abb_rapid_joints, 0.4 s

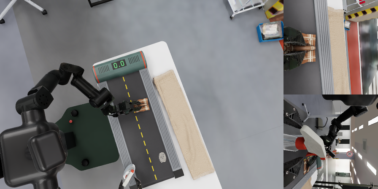R joints 95 -106 -43 -79 -97 -56 87, 336 -287 245, -2 100 -5, 100 2 0, 70. L joints -25 41 -52 -113 70 23 58, 516 118 79, 81 -3 -59, -4 -100 0, 12. Camera 490 21 1477, 4 12 -99, 97 -25 1
T_ROB_R: MoveAbsJ [94.7,-106.4,-42.9,-79.0,-97.2,-56.0,87.2], vmax, fine, tool0;
T_ROB_R: g_MoveTo 70.1;
T_ROB_L: MoveAbsJ [-25.3,41.2,-52.5,-113.4,69.6,22.9,58.3], vmax, fine, tool0;
T_ROB_L: g_MoveTo 11.9;

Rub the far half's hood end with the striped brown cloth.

T_ROB_R: g_MoveTo 70.5;
T_ROB_L: MoveAbsJ [-27.8,31.0,-55.0,-108.9,66.3,26.5,60.8], vmax, fine, tool0;
T_ROB_L: g_MoveTo 0.0;
